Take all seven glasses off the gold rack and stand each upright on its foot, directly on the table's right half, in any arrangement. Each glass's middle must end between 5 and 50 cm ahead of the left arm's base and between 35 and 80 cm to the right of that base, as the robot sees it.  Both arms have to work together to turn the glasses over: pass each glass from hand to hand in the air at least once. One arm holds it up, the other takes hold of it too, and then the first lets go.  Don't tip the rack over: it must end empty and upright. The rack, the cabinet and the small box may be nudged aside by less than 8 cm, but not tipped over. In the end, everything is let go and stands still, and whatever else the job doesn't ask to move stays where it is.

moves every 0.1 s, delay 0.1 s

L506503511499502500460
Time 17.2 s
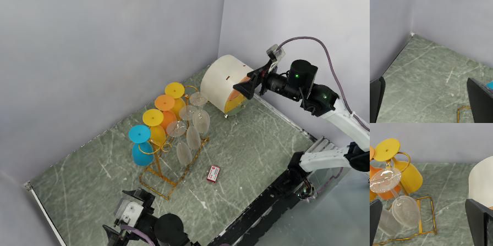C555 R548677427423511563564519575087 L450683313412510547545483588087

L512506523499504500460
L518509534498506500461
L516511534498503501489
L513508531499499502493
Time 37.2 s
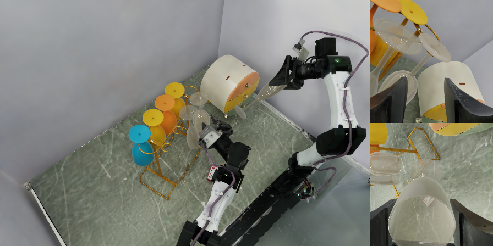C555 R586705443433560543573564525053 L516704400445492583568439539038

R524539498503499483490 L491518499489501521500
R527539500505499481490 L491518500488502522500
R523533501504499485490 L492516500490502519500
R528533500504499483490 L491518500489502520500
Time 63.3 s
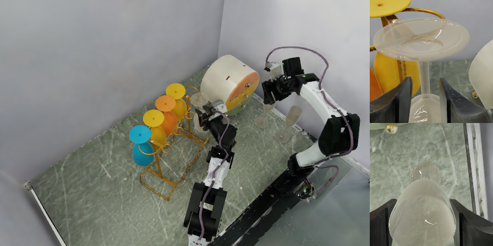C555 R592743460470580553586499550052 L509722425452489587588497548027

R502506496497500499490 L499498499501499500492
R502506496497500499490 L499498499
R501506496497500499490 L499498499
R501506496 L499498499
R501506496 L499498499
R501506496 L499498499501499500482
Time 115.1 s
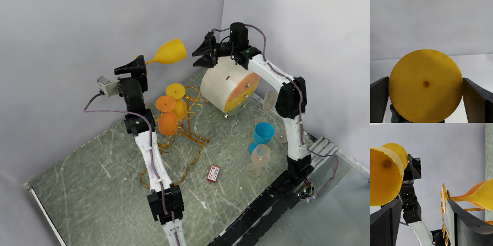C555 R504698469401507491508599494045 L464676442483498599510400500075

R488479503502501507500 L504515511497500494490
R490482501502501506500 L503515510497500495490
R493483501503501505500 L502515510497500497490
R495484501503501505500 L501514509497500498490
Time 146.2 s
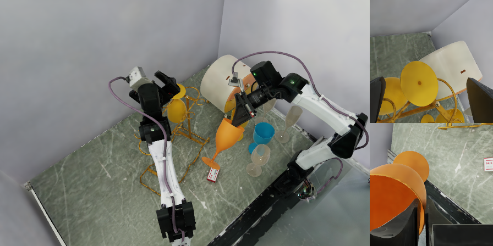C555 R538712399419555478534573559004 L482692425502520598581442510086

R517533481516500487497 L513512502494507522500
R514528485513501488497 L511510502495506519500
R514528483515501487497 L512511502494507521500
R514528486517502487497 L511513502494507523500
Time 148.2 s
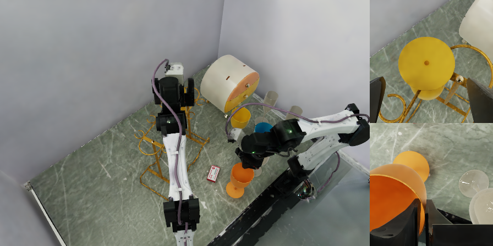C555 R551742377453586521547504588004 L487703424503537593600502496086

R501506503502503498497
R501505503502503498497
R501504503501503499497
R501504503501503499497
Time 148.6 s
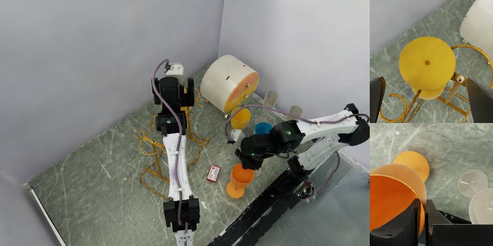C555 R551743377454586522547503588004 L487703424503537593600502496086

R501504502501502498497
R501503501
R501502501
hold
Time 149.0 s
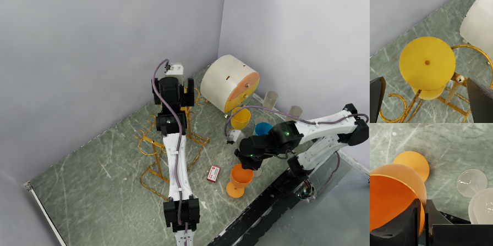C555 R551744377455586524549502587004 L487703424503537593600502496086

hold
hold
hold
hold
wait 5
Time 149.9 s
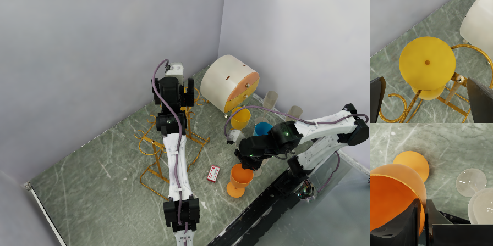C555 R551744377456587524549501587004 L487703424503537593600502496086

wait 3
R499504499 L501506507
R499509499499500501497 L501511513500500501500
R499510499 L501512514
R498512499 L502512516
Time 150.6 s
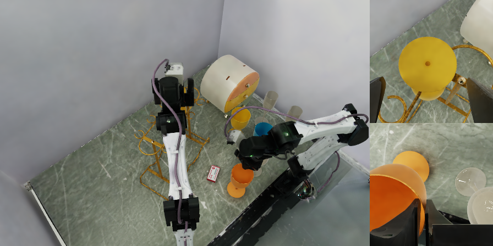C555 R552746378457587524549500587004 L487705426503538592600502496086

R495509498498500503497 L503508514502500502500
R494508498497500503497 L503502513503500502500
R494507497497500503497 L504499511504500502500
R494506496497500503497 L504500511503500502500
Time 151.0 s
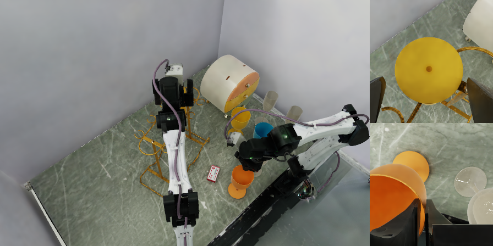C555 R552749378457587524549500587004 L487710429503540592600502496086

R494507496497500503497 L503501510503500502500
R495505497497500503497 L503502511503500502500
R495503497498499502497 L503502510503500502500
R496503497 L503500509
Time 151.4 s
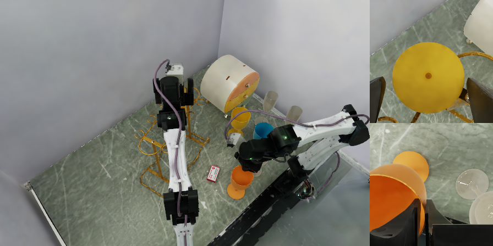C555 R552750378456587524549501587004 L487711431503539592600502496086

R496503497 L503499506
R496503497 L503498504
R496503497 L503498503
R496503497 L503498503
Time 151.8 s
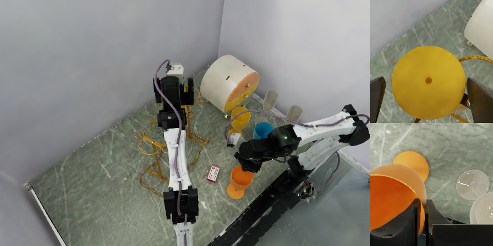C555 R552750378456586524549501587004 L487712433502538592600503496086

R497503497 L503498503
R498503498 L503499503501500501495
R500502498 L502500502500500501495
R500502499
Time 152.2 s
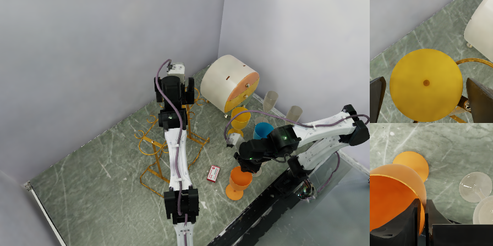C555 R551750377455586523549503587004 L488711433502537593600504496084

R500502499
R500502499 L499498499
R501502499 L499498498
R501502499 L500499498500500499478
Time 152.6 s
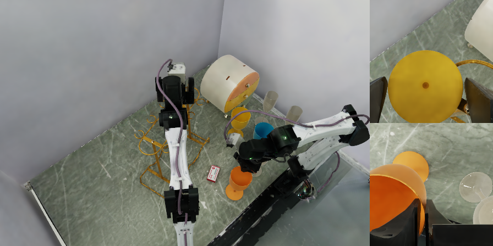C555 R551750377455586523549503587004 L488711434502537593600505496082

R501502499 L500502498499500499478
R501502499 L500502498499500499483
R501502499 L500502498499500499485
R501502499 L500502498499500499485
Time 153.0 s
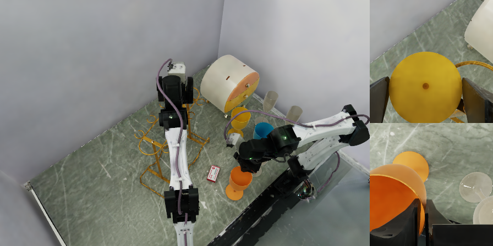C555 R551750377455586523549503587004 L488711434502537593600505496075

L500502498499500500485
L500502499
L500502499
L500502499
L500502499
L500502499
L500502499
L500502499
L500502499
L500502499
L500502499
L500502499
L500502499
R501502500 L500502499
R501502500499500499540 L499497500500500499490
R501502500500500500540 L499492501
R502501501500501500536 L498488502502500500490
R500496502501501501505 L497484504503500500490
R502485501 L494485507507500500490
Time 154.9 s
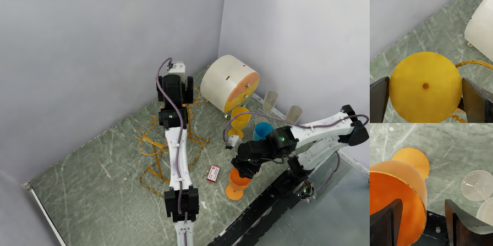C555 R551752376457588521548503588044 L488710433502538592600504496075

R506476499 L492484510510500500490
R511464497 L490485511512500500490
R513452496501501503500 L489482511514501500490
R514446500500502505500 L487482508514501500490
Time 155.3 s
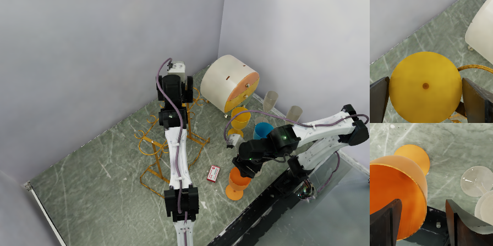C555 R552748375457588520548504587045 L487711435502536593600505496075

R515445506499503505500 L484481508515500500490
R514458510500504503500 L485482507513499500490
R508464518496505506500 L482481507515499500490
R502469526491506508500 L480480508516499500490
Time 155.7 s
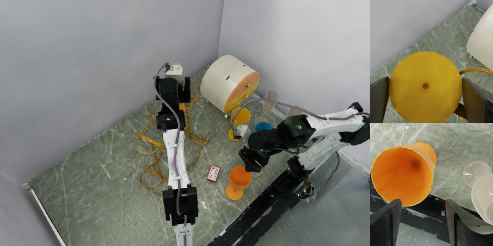C555 R554734375451585519549509587045 L485710438503528596600505496075

R495470533487506512500 L475476508518497497490
R489467531486503516500 L471471509519495494490
R483467526486499519500 L466462509517492487490
R478467523486497521500 L464453508516489482490
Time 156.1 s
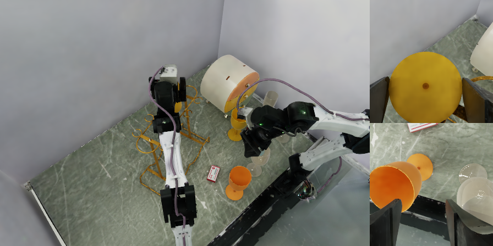C555 R555730387448584516560523576045 L481709440502519598600502498075

R476465523486497523500 L466447509516487478490
R475463523486497524500 L469446509515487476490
R474461525486497524500 L475457507513488473490
R474461526486497523500 L478469506511490471490
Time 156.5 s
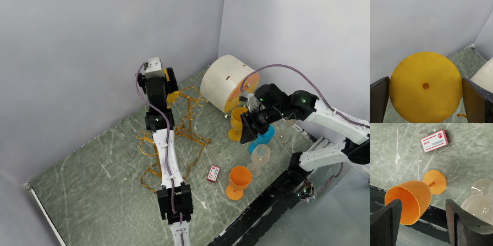C555 R551726398436577508561544566045 L474697443494509599598484508075

R475460527487497523500 L480480504510491470490
R476459527487497524500 L483485504510492469490
R478458527488498524500 L486486503512494470490
R479457528488499524500 L489483503514494470490
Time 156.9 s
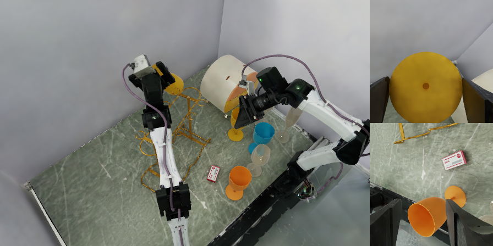C555 R546721409425566501556563553045 L472694445488507599590458514075

R478456529488500524500 L491483501515495470490
R478454529487500524500 L493478497516496470490
R476453530487501524500 L496465490518497470490
R476452531487501523500 L498450482520497471490
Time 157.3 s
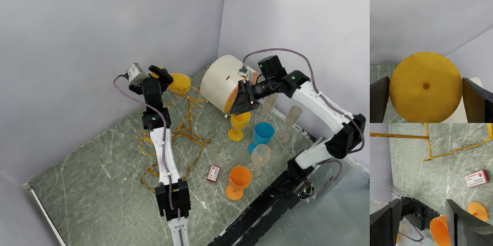C555 R541715420415552497547579539045 L474702447486512598573434519075

R481459520492500519500 L498437480521497479490
R481458521492500519500 L500429475521497480490
R480456522491501519500 L500431474521498479490
R484462518493501516500 L499443478517498483490
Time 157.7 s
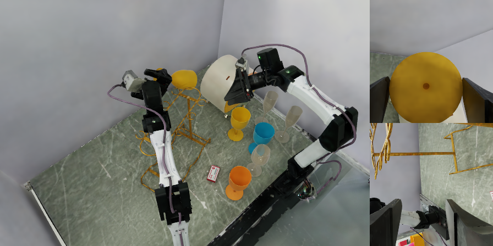C555 R536709428408539495536589526045 L476698445486511598555418517075

R482461523492502517500 L500449477516499481490
R481458524492502518500 L501451475515500479490
R478455528491503520500 L504454471513501476490
R478458529490503518500 L505450469514502477490
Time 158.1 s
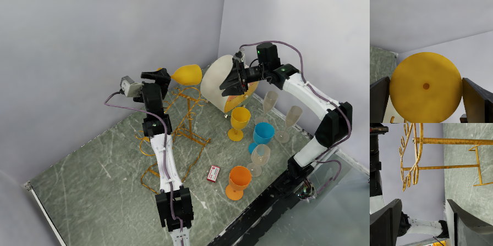C555 R530703436404527496526596514045 L479693440486511598538409515075

R481460524492503517500 L505448471514502480490
R485461519494502515500 L505452474513502483490
R488462515497501514500 L504458478512502485490
R490466512498501512500 L503465481510502487490
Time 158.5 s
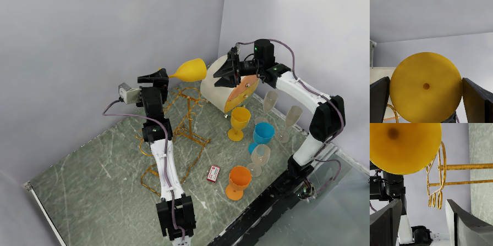C555 R524698443401515499515599501045 L481686434488509599520403511075

R491469509500501510500 L501469483509502490490
R493471507501501509500 L500468485509501492490
R493472506502501508500 L500468485509501493490
R495475504503501507500 L500468487509501495490
